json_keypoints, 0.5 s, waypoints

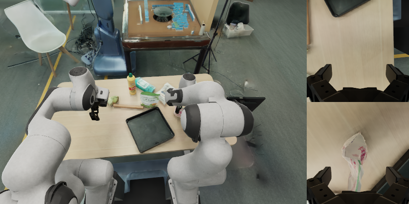R 461 -258 128, 0 0 -100, -89 46 0, 85. L 326 244 305, 0 0 -100, -100 3 0, 85. Camera -145 -38 1111, 56 -3 -83, -2 -100 2
{"right": {"points": [460.6, -258.6, 248.2, 507.2, -282.2, 128.1, 414.1, -234.0, 128.2]}, "left": {"points": [326.7, 244.3, 425.0, 273.7, 245.6, 305.2, 378.6, 242.3, 304.8]}}

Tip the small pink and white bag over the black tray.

{"right": {"points": [462.0, -258.4, 238.9, 483.0, -269.6, 118.9, 440.5, -248.0, 118.9]}}
